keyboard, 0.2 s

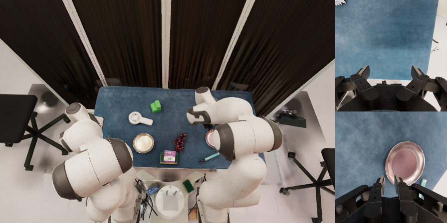R 275 1152 497, 24 93 -27, 62 -36 -70, 20. L -415 1091 421, 0 100 0, -2 0 -100, 85. Camera 1231, 1 88 47, 100 -1 0

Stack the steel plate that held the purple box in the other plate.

R> d4 f4 w3 k1 q1
